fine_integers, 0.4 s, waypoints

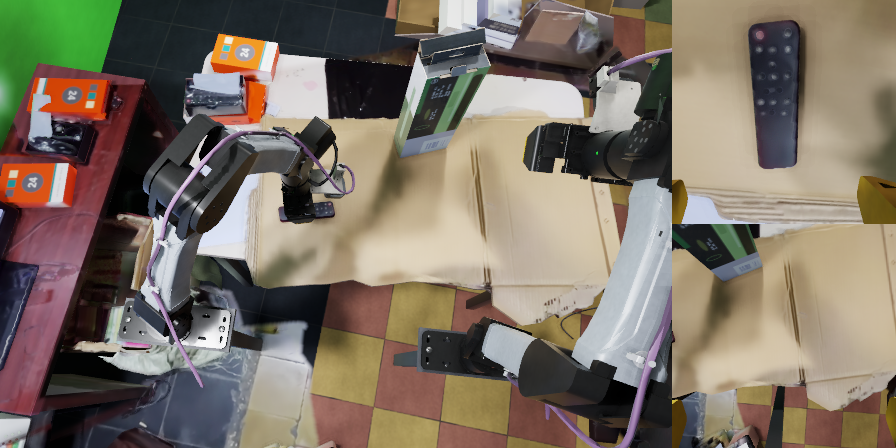R 274 -327 500, 44 1 -90, -2 -100 -2, 93. L 308 85 122, 1 -4 -100, -98 -21 -1, 77. Camera -43 -13 1088, 29 2 -96, 10 -100 1
27386,-32677,49994,-30476,324,-7035,9300,30756,8538,12241,24223,-19596,616,7674

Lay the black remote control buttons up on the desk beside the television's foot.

27379,-32674,50008,-30474,325,-7041,9300,31252,8336,2632,24295,-19837,-53,7712
